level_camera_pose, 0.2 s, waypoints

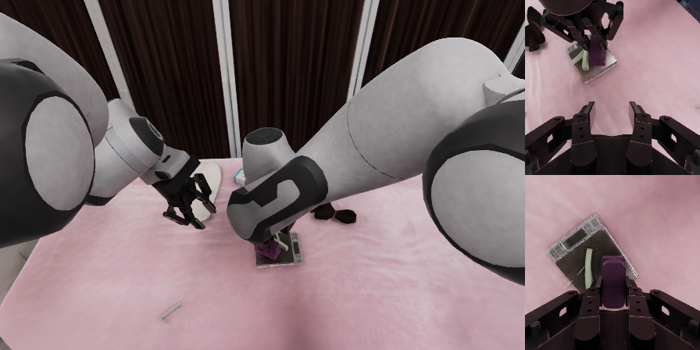R -9 668 465, 0 100 -1, -51 -1 -86, 23. L -162 597 493, 48 87 -12, -46 14 -88, 42. Camera 744, -2 68 73, 100 3 0
R498667366500600499449499414023 L459649373548587488454514412042

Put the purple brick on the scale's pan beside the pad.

R498671367500600500448500414000 L459649373549587488454513412042
